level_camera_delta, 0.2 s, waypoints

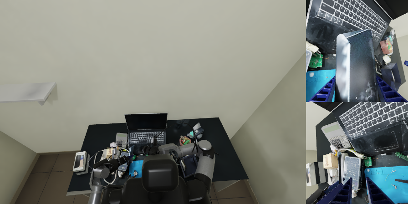R -92 1068 457, -53 70 49, 78 62 -4, 26. L -213 1129 431, 57 53 63, 70 -72 -3, 66. Camera 1313, -1 73 68, 100 2 0

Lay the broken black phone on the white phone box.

R500501498500500499501 L463501498500499501487
